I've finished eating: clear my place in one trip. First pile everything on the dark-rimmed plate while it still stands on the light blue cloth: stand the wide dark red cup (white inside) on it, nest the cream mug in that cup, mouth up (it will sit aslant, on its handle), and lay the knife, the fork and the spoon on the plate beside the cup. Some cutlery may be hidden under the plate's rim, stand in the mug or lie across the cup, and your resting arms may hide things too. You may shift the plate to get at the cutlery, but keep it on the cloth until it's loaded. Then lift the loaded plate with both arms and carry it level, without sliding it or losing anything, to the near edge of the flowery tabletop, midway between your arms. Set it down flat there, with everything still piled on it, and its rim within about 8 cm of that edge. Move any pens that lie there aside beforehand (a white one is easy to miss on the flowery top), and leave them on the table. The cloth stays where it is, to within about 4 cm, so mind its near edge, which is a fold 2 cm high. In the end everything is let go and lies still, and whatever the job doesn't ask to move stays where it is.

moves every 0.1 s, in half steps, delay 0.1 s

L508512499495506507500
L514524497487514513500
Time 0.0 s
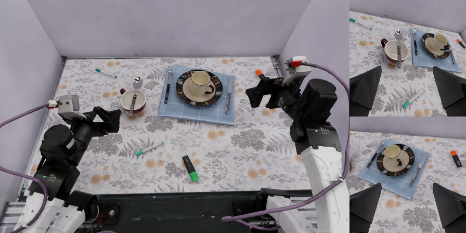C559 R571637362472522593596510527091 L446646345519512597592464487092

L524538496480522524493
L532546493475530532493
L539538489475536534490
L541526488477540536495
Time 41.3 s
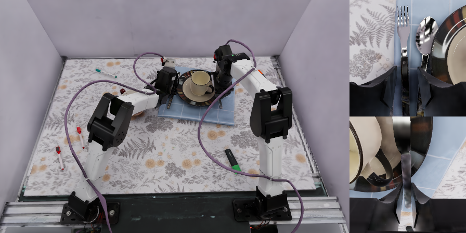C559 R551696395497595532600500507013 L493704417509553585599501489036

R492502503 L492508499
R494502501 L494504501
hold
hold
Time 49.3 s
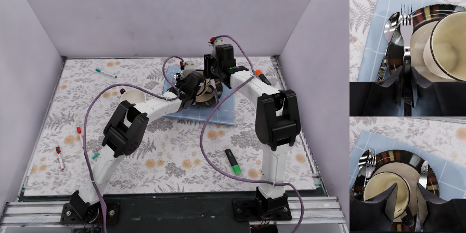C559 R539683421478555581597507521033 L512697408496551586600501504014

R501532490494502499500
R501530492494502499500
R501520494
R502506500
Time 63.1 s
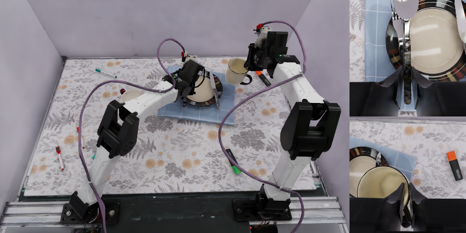C559 R576664414486557581599507512008 L513688402508565575599500489014

L520480498
L522478498
L522478496502496500490
L516480497
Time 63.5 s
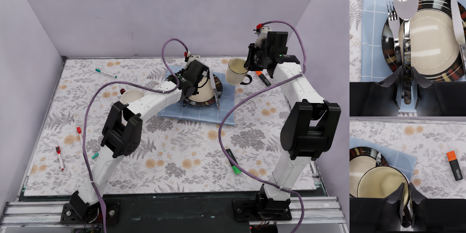C559 R576664414486557581599507512008 L516688402507565576600500491014

L508480497
L504480498
L502480500
L504478500
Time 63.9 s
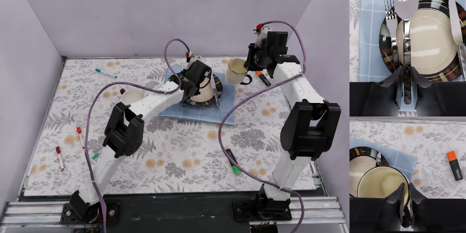C559 R576664414486557581599507512008 L517688401506565575600500492014

L504478500
L504480500
L504488500
L502494498
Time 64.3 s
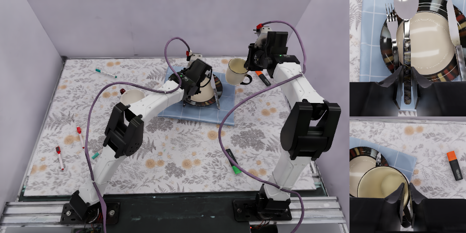C559 R576664414486557581599507512008 L518686401506565576600500492014

hold
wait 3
L500518500
L502530500
L504542500
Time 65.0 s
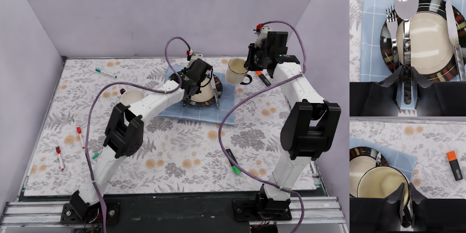C559 R576664414486557581599507512008 L518685401506564576600500492014

L504540498
L504540500
L504536502
L502538502
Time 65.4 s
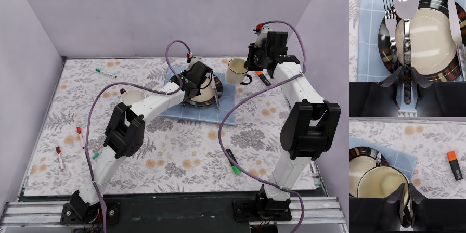C559 R576664414486557581599507512008 L518688401506565576600500492014

L500540500
L500542500
L500542500
L502536500
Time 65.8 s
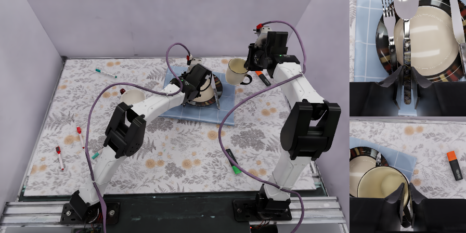C559 R576664414486557581599507512008 L518691401506564576600500492014

L500532500
L500526500
L500522500
L500522498
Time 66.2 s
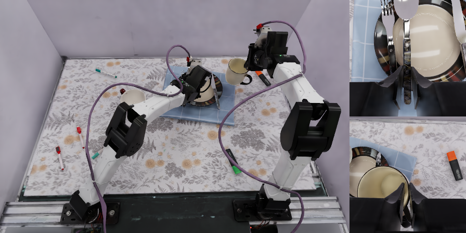C559 R576664414486557581599507512008 L518693401506564576600500492014

L500522498
L498520498
L500514498
L500504500
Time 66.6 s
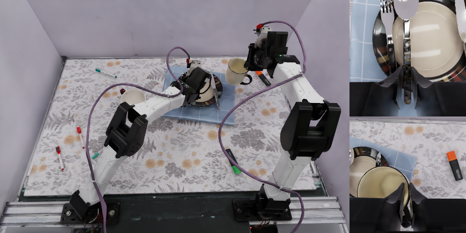C559 R576664414486557581599507512008 L518696401506565576600501492014

hold
hold
hold
hold
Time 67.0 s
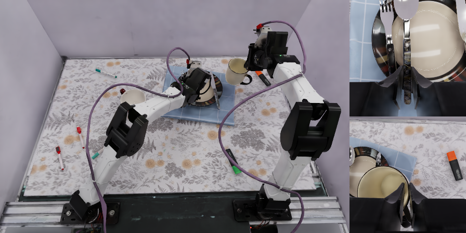C559 R576664414486557581599507512008 L518696401506564576600500492014

L500498498500500500514
L500498500500500500514
L500498500500500500514
hold
hold
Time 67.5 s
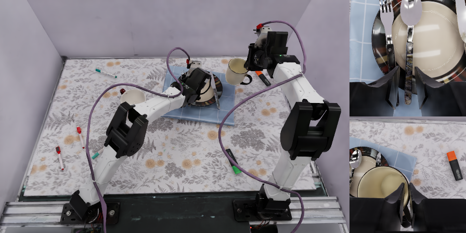C559 R576664414486557581599507512008 L518696401506564576600500492027

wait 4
L497478494
L497458490
L495434486
L493408485
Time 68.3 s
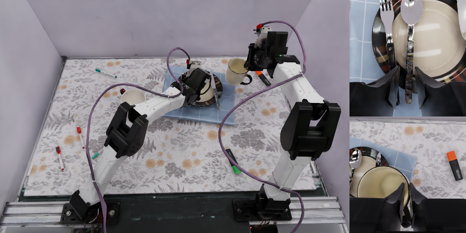C559 R576664414486557581599507512008 L518696400505565575600501492027

L491380487
L485362487506498495500
L457370488509494493500
L431386488509492491500
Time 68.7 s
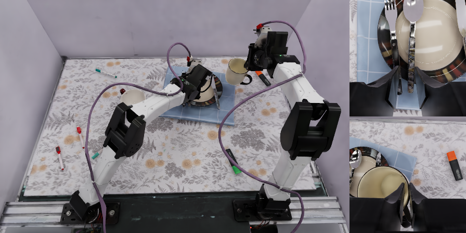C559 R576664414486557581599507512008 L517690398504567574600503492027

L417412487509490493500
L407430496509490491500
L404442508511488491500
L400448507511490491500
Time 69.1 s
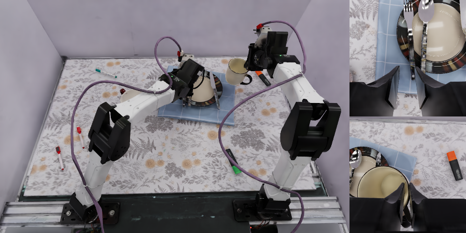C559 R576664414486557581599507512008 L506681394502566575600502496027

L428448508511494491500
L432442506513496489506
L434440504515496489506
L417450497511496491500
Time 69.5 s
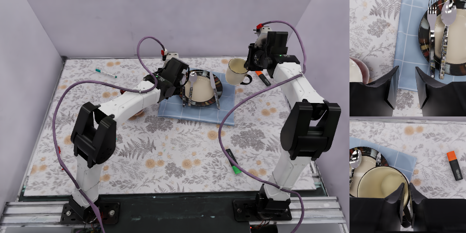C559 R576664414486557581599507512008 L494678394498565576600501502030

L432452502511498493500
L430452506511498491500
L430460502511498493500
L417468495509498493500
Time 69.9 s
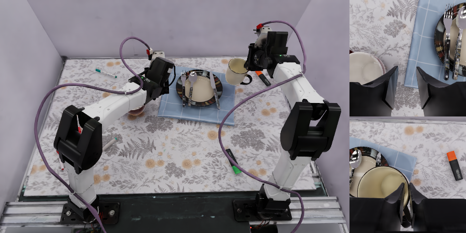C559 R576664414486557581599507512008 L482676393495563578600499507032

L434466500509498493500
L432464502511500493505
L434470502513500493505
L417480495511500493500
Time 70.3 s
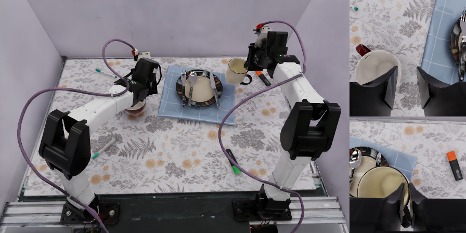C559 R576664414486557581599507512008 L471675392493562578599497511035

L434476500512500495500
L434474504511500493500
L442472503513502493500
L438480497512502495500
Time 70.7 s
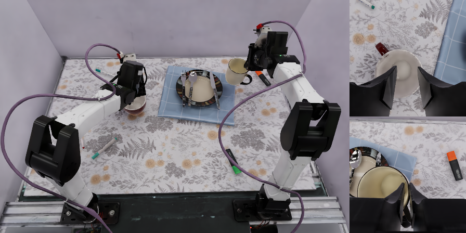C559 R576664414486557581599507512008 L459676391490561579599496516037

L438482499512500495500
L452480504512502495500
L466480505512504495500
L478480504510506497500
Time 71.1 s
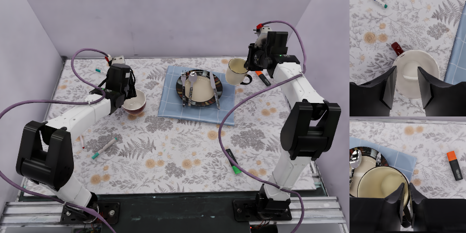C559 R576664414486557581599507512008 L449678390488560579598494519037

L480480504510504497500
L482478504510504497500
L478478502510504497500
L476478502508504497500
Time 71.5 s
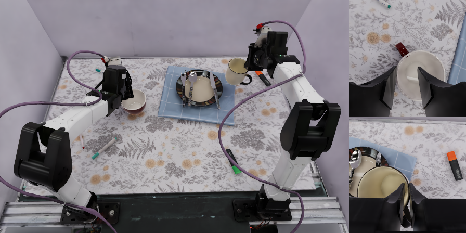C559 R576664414486557581599507512008 L447679389488559580598494520037

L478478502508504497500
L480480502508504497500
L488480501508504499500
L492480501508506499500
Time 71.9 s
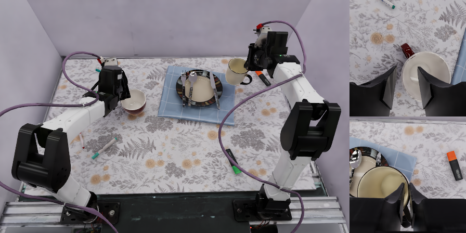C559 R576664414486557581599507512008 L444679389487559580598493521037

L494476505508506499500
L496476504508506497500
L496476504508506497500
L494476503508504497500
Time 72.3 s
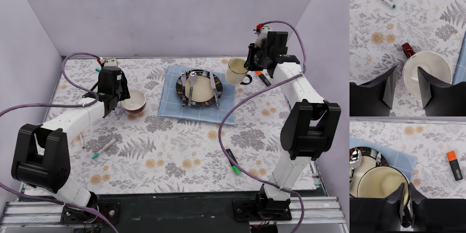C559 R576664414486557581599507512008 L444679389488559580598493520037

L496478502508504499500
L498484502
L502496502
L502504500
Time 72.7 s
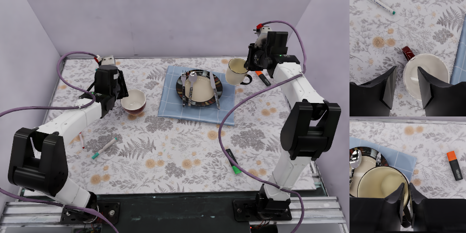C559 R576664414486557581599507512008 L443675390490555583598491518037

L500506498
L500506500
L498506500
L498506500
L500506500
L500506500
L500504500
L500504500
L500504500
L500506500
L500504500
L500504500
L500504500
L500504500
L500504500
L498522498
L498540498496500500500
L496558498
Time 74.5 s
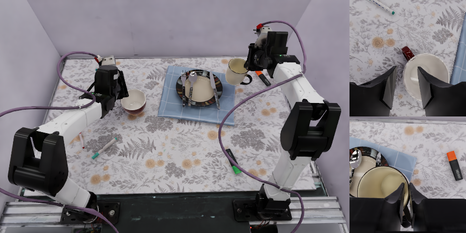C559 R576664414486557581599507512008 L443677389490556582598492518037

L496558500
L496546502
L499528506
L501508510508500497500
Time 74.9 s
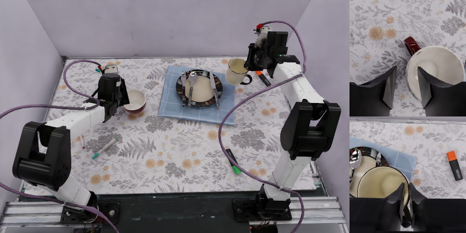C559 R576664414486557581599507512008 L442687388489559580598494518037

L501506512508500497500
L501506510506500499500
L501514506
L500518504
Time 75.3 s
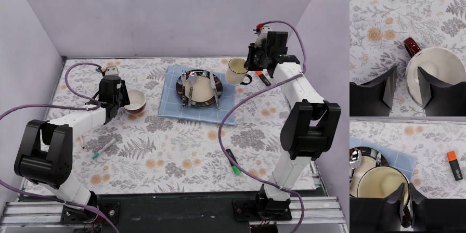C559 R576664414486557581599507513008 L442689389489558581598493518037

L500518502
L500516504
L500508504
L501502506
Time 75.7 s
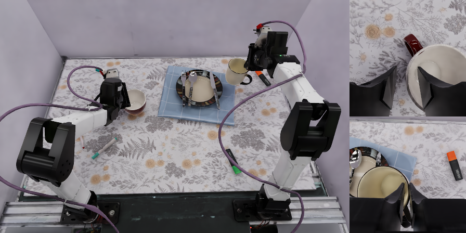C559 R576664414486557581599507513008 L442692388489558581598493518037

L501496506
L500496504
L500496504
hold
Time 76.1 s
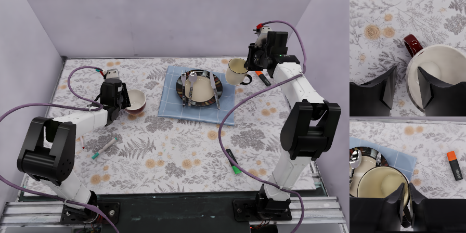C559 R576664414486557581599507512008 L442693389489558581598493518037

hold
hold
hold
hold
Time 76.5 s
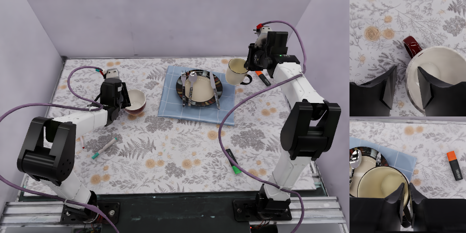C559 R576664414486557581599507512008 L442692389489557582598492518037

hold
L498502498500500500463
L500502498500500500464
L500502498500500500476
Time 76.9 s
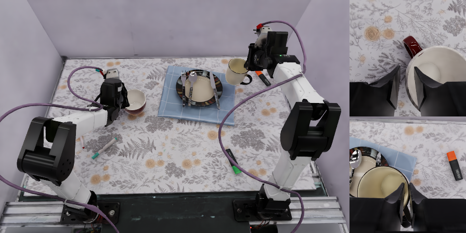C559 R576664414486557581599507513008 L442692389490557582598492518017

L498502498498498500492
L498502498498498500492
L498502498498498500492
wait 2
L498480498
L498458498
L498434498
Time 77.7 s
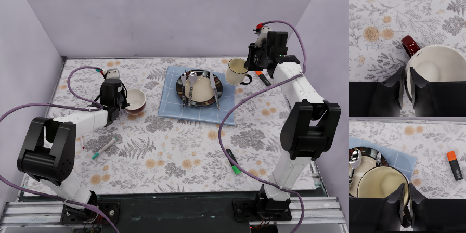C559 R576664414486557581599507513008 L443692389490557582598492517009

L498408496
L506388501506500497492
L513366513512502497492
L543364534522508494492
